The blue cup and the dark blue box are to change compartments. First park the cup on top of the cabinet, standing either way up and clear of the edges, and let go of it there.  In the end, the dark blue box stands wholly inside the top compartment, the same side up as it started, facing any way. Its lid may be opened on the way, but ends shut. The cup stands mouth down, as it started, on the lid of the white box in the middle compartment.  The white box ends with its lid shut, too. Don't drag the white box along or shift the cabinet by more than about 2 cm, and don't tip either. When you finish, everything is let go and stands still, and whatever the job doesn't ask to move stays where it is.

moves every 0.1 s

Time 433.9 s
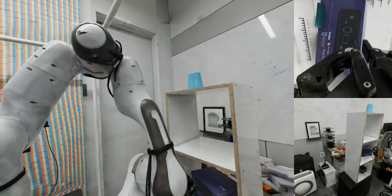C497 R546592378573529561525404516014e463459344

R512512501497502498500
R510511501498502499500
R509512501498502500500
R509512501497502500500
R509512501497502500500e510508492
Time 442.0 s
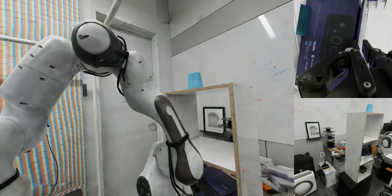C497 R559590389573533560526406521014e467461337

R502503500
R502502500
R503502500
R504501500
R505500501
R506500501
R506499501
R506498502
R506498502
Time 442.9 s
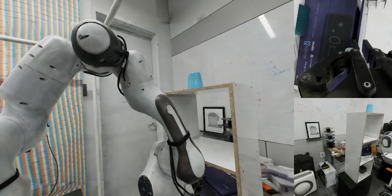C497 R561589389573533560526406521014e468461337

R507498502e503502495
R508498502e504502494
R507499501
R505501500
R503502501
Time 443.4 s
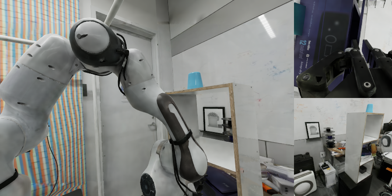C497 R562588389573533560526406520014e468461335

R502503501
R501503501
R501503501
R501503501
R501503501
R501503501
R501503501
R501503501
R501503500
hold
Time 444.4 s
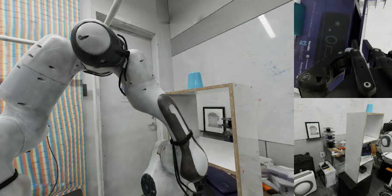C497 R563588390573533560526406521014e468461335

hold
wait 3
R503498500503501498500
R506497500506501496500
R506497500506501496500
R507497499512502493500
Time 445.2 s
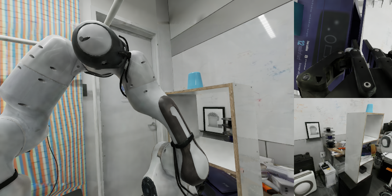C497 R564588390574530561524405518014e470463335

R507496498517502490500
R505498498515501492500
R501500498510501495500
R499498500506500498500
R499496502504499499500e502502494
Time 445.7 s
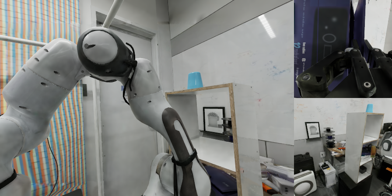C497 R566589389577518562517402507014e474467333

R499495502503499499500e501501495
R499496501503499499500
R499497500
R499498501
R498499501
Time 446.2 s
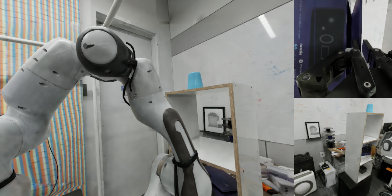C497 R566588389576516563516401505014e474467332

R498499501
hold
hold
hold
hold
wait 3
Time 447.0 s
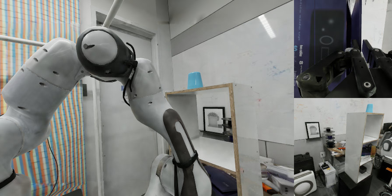C497 R566588389576515563516401504014e474468332

R499499499500500500485
R499499499500500500485
R500499500500500500488
R500499500500500500495
R500499500500500500495
R500499500500500500495
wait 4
R493499501500494500495
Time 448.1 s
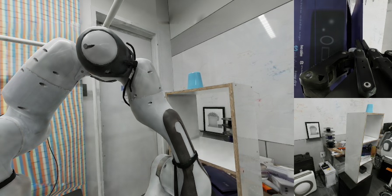C497 R565588389576515564516401504005e474468331

R487499503500489500495
R484499502500486500495
R485499500500486500495
R486499500500488500495
R491498500500492500495
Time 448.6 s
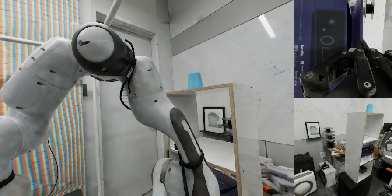C497 R560588390565515575516401506005e475468329

R492498501500493500495
R492498502500493500495
R491498502500491500495
R491498501500491500495
R495498500500494500495
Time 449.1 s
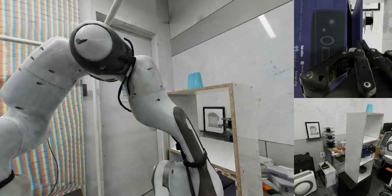C497 R556588391556515581515401508005e475468328

R499498499499497499495
R502498499
R502499499
R503499499
R503499499
R503499499
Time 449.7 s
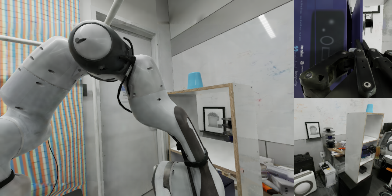C497 R555588391554515583515401508005e475468328

R503499500
R502499501
R502499502
R502500502
R502500502
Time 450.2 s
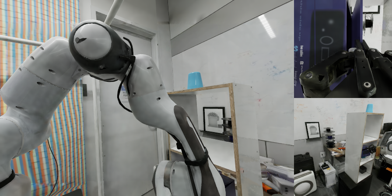C497 R556588391554515583514401509005e475467329

hold
hold
hold
hold
R501501499501500501514
R501501499501500501512
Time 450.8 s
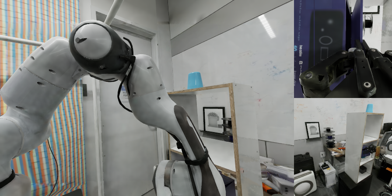C497 R556587391554515583514401509005e475467329

R500501499501500501511
R499502499
R498503499
R498503499
R498503499
R498503499
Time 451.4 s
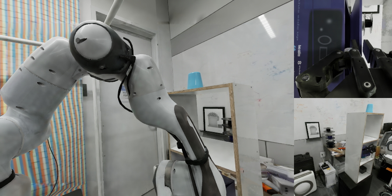C497 R556587391554515583515401508016e475467329

R499502499
hold
hold
R506498491503503506500
R512497482506506513500
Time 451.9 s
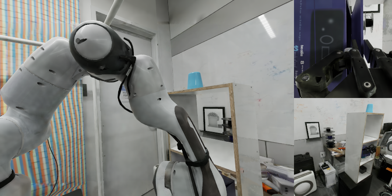C497 R556588390554515582518402506016e475468328

R516496476508508518508
R519495472509509520508
R519495473509509521506
R519497473508510522500
R516497477509510522505
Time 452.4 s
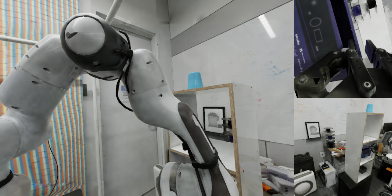C497 R563587380560517578541410489025e475467325

R514496482509510522505
R512497487510510522509
R510497490510511522506
R508498493510511522500
R507498495510512522500
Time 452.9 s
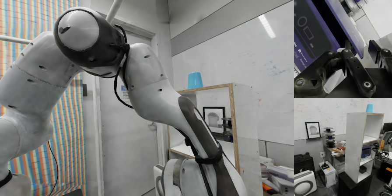C497 R567587375562523575561426471035e473465323

R506498496511513522500
R505498497511514521500
R504499497512515521500
R503499497512515521500
R502499497512515521500
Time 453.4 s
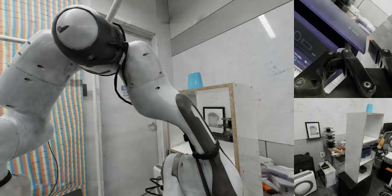C497 R568588374566528569572450451035e473464323

R501499496512515520500
R500499496513515520500
R499499497513515520500
R497499497513515520500
R497499497513515519500
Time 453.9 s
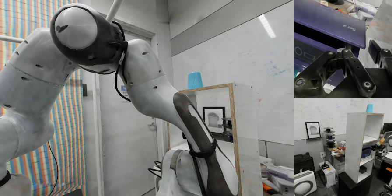C497 R569589373570532564571478433035e472463322

R496499497513516519500
R495499497514516519500
R495498498509512514500
R495497499505507509500
R495496499501504506500
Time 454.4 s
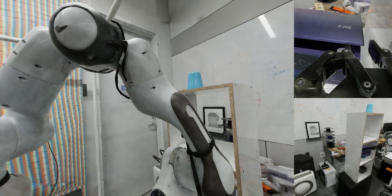C497 R569590372572535559564498423035e472463322

R495496499500503504500
R495495499499503503500
R495496500499503503500
R495496500499502503500
R495496500
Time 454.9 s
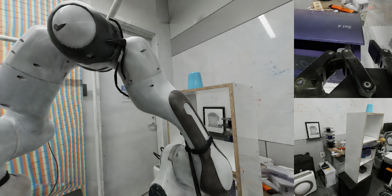C497 R569590372573537558562500422035e471462322

R497497499
R498499499
hold
hold
hold
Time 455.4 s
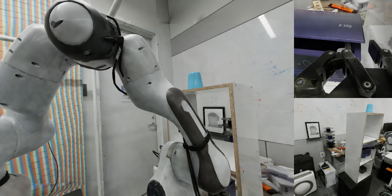C497 R568589372573538557562501421035e470461322

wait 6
R505503503
R509505506
R513507508
R515509509
R514509508
R513510508
R512510507
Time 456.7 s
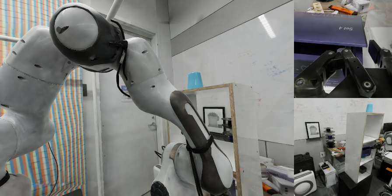C497 R570590374573537558562501421035e472463322

R512510507
R512510507
R512511508
R512511508
R510510506
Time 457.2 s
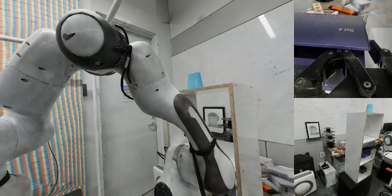C497 R573592376573537558562502421035e473465322

R509508504
R507507503
R506506502
R505505502
R505505502
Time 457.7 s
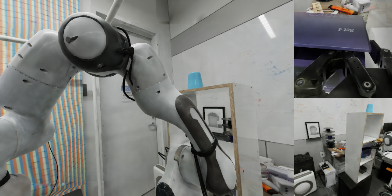C497 R574592376573537558562502421035e474466323

R504505502
R503504501
R502503500
R501502498
R500500498
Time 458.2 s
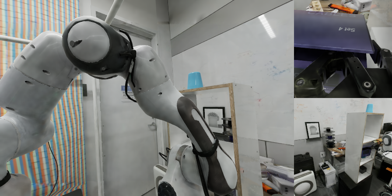C497 R575594377573538557562501421035e475467323

hold
hold
hold
hold
R499498500500500499464
R499498500500500499464
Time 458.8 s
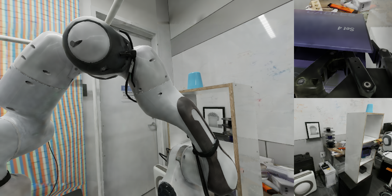C497 R575594377573538557562500421027e475467323

R499498500500500500468
R499499500500500500478
R499499500500500500487
R499499500500500500495
R499499500500500500495
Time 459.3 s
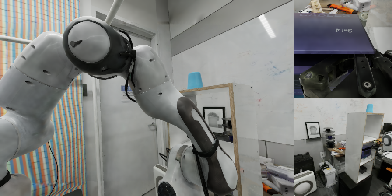C497 R575594377573538557562500421005e475467323

R499499500500500500495
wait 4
R496490497
R493480495
R482478487
R472477479
R471481478
R466484474
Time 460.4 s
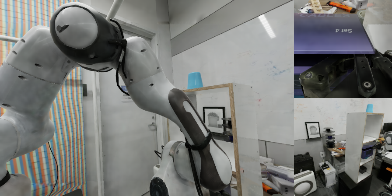C497 R568590371573540555561499421005e470461322

R463486474503498499495
R464487476503497498495
R462487475504497498495
R461487475504498498495
R463486477504498498495
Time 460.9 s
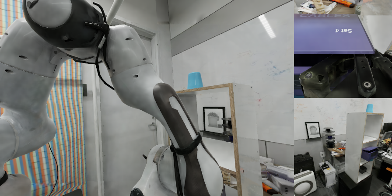C497 R556590361572541556561499421005e464455318

R462486477504498498495
R461485477504498498495
R463485479503498498495
R460476476503498498495
R458466474503497497495
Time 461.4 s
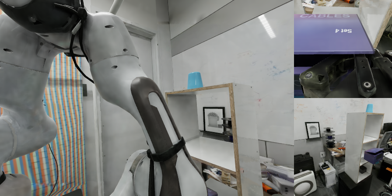C497 R543588350572541556562499421005e456450316

R467444481504497497495
R477426488504498498495
R487411497504499498495
R491429503503499499495
R491430504
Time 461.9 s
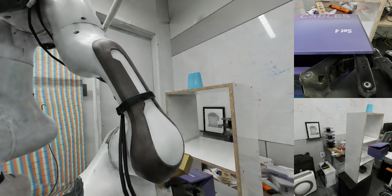C497 R538566345573537557562498421005e434439319

R490431506502498501495
R492425505502498502495
R494419505
R495415505
R506428515e441500510
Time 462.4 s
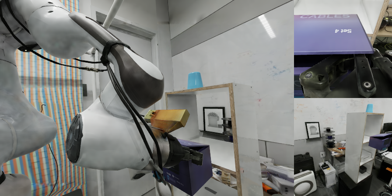C497 R538542345572537558563500422005e411434325

R518442525e469501504
R529466532
R538486533
R541499528
R545507528
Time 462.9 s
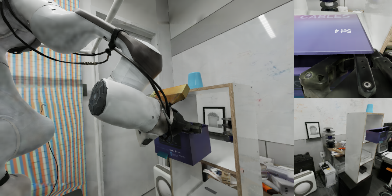C497 R544527357572536559563499423005e405435326

R549510529
R548509528
R550508530
R552507531
R549506529
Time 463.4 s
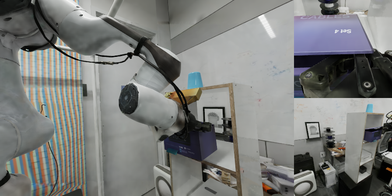C497 R556529367572537559563500423005e419435326

R550506530
R548506528
R545506527
R539505521
R534508517
